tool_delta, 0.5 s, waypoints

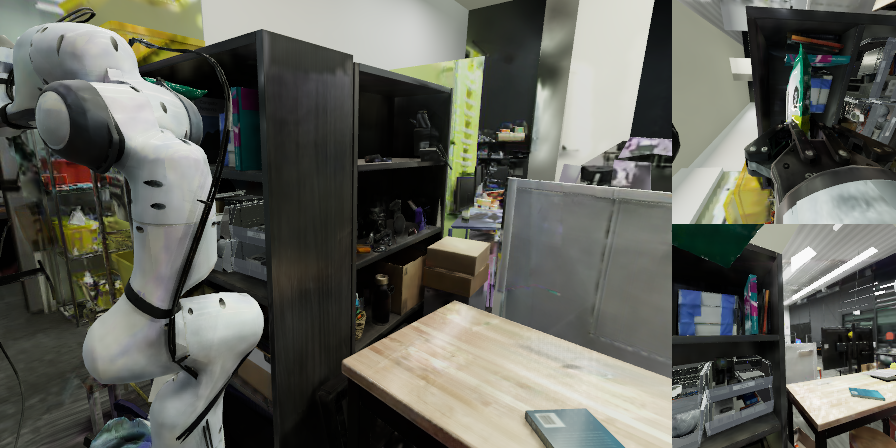R -543 -132 974, 60 3 80, -1 100 -3, 25. Camera 580, 0 23 97, 100 0 0

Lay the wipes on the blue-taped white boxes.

R466470538497505501475
